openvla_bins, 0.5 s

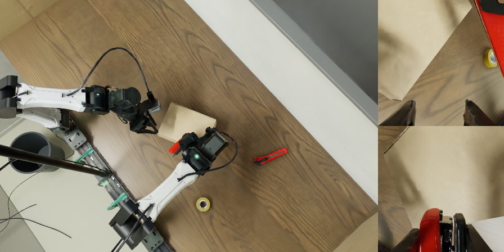R -2 47 1070, -24 -36 90, 52 73 43, 29. L -128 8 1075, 68 47 57, 21 61 -76, 31. Camera 1225, 0 -23 -97

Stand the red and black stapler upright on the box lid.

128 129 129 127 129 129 63 137 136 111 90 102 108 112
